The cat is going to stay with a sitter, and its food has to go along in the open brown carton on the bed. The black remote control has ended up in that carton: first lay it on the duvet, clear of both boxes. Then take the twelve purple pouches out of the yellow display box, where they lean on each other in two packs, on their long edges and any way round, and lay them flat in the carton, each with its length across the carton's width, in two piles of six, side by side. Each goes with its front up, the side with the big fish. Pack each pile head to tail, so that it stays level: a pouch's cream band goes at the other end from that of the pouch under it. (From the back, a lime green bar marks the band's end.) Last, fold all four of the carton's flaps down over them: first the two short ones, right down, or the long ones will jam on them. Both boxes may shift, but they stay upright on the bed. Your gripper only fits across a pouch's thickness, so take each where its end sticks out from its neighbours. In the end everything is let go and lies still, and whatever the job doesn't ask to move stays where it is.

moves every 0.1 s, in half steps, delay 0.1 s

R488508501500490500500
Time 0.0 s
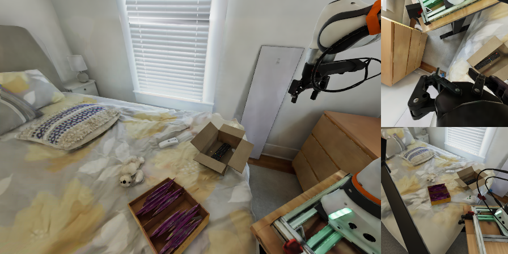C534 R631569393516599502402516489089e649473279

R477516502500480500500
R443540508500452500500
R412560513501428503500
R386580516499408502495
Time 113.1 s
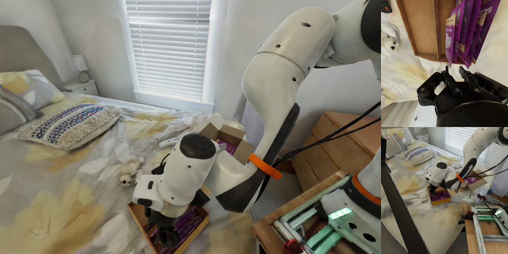C534 R476632287467594490566515426040e580503328

R486498498503496504500
R487500498
R490500497
R492502498
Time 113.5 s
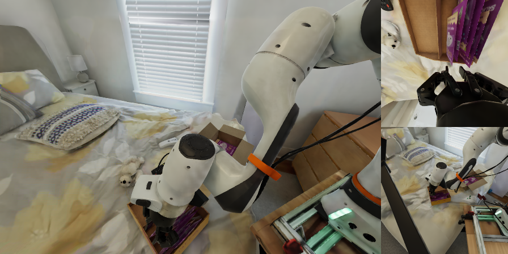C534 R475632286466594491567517428040e580503327

R496502500
R497504501
hold
hold
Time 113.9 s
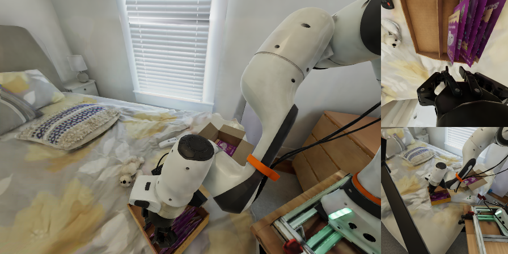C534 R474632287466594491567518428040e580504327

hold
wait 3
R498508499
R495520497
R492532498
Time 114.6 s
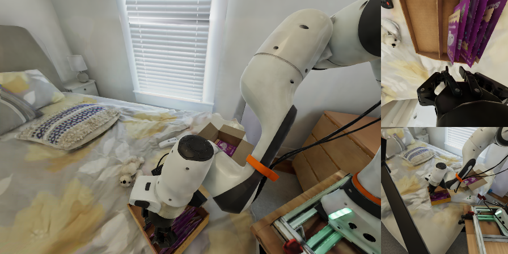C534 R474633287466594491567518428040e579505327

R489542499
R487544500
R487544500
R487534500
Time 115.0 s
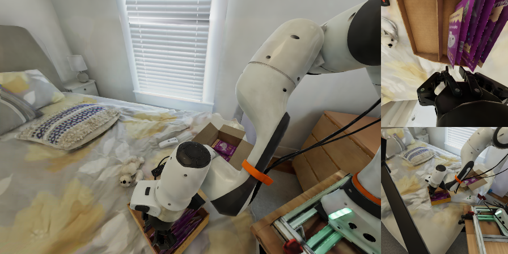C534 R473638287466594491568518429040e577507327

R487524498
R484514506
R479506512
R479502516500502500481
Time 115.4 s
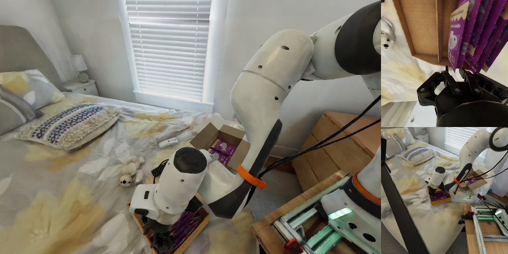C534 R472642287466594490568518429040e575511327

R481500517500502500481
R489502514499502497484
R495502511499502497494
R511504519
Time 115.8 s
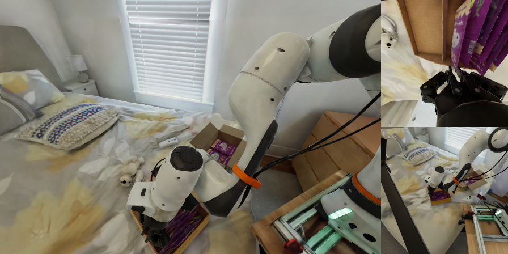C534 R469642289465593491568519429021e574512327

R524504523
R530502526
R534502525
R532498517499500497479
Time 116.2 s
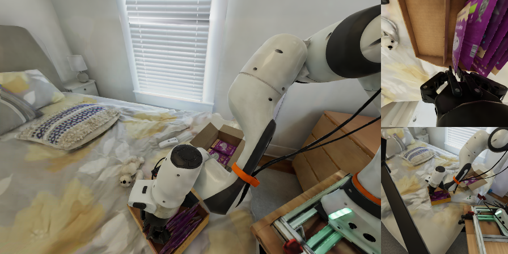C534 R470643292465593491568518428021e574513328

R526494510499500497479
R522492506499500497482
R521490503499500497489
R521490503499500497490
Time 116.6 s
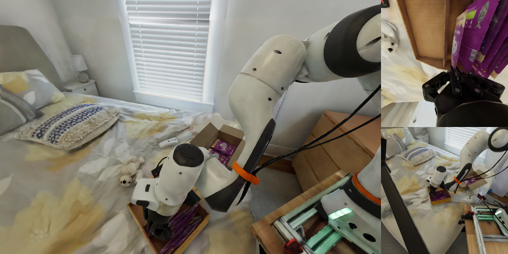C534 R471644292466593491568518429010e575513329

R520490505499500497490
R518490504
R516490503
R511492501
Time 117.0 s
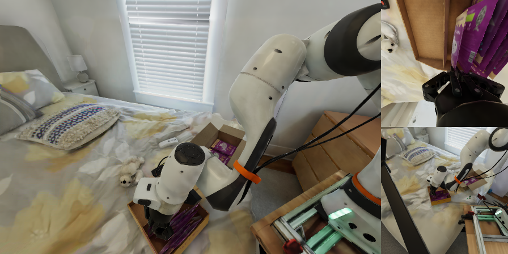C534 R473643293466594490568517429010e576512330

R505492498
R505480498
R509466500
R520424505
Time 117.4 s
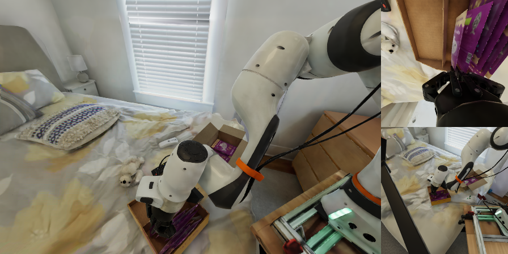C534 R474641293466593490568517429010e578509331

R531388510
R541352511
R551332509
R560346527509510500490
